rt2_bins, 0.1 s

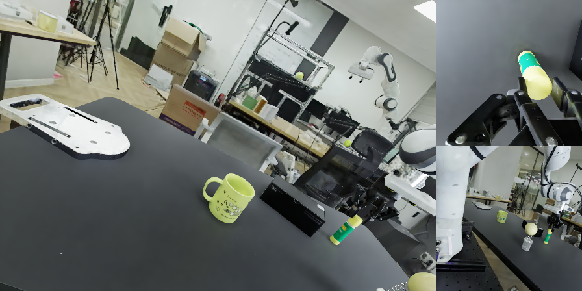R 695 -16 123, 1 -1 -100, 16 99 0, 30. Camera 12 474 343, 93 3 -36, 21 -85 48

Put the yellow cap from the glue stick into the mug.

0 128 128 135 128 128 128 255
